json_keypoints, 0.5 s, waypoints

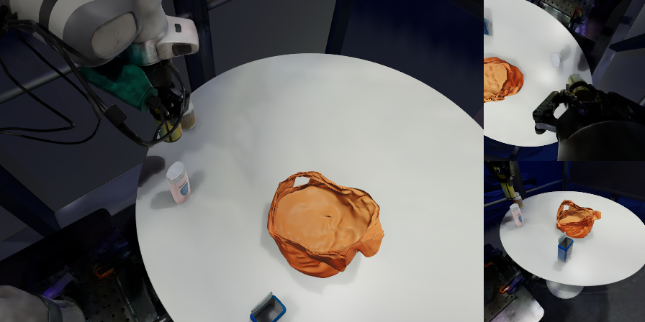R 421 172 189, 1 -1 -100, -39 92 -1, 51. Camera 286 -314 770, 30 44 -85, 83 -55 0
{"arm": {"points": [420.1, 172.6, 309.4, 434.7, 139.4, 189.6, 406.8, 204.4, 189.1]}}

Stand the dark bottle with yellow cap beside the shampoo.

{"arm": {"points": [393.9, 17.1, 318.5, 399.5, 2.8, 198.4, 387.9, 31.9, 198.5]}}
